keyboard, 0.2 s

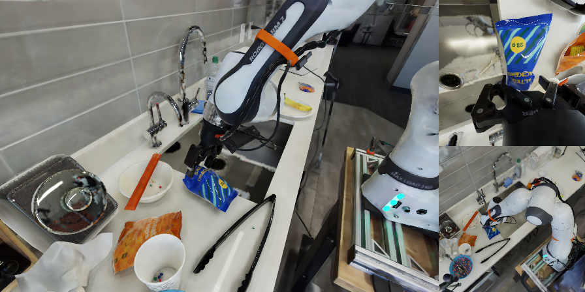R -36 447 463, -29 94 -17, -52 -30 -80, 88. Camera 677, 3 60 80, 100 -6 0

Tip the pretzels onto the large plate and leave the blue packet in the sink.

> a1 f6 s2
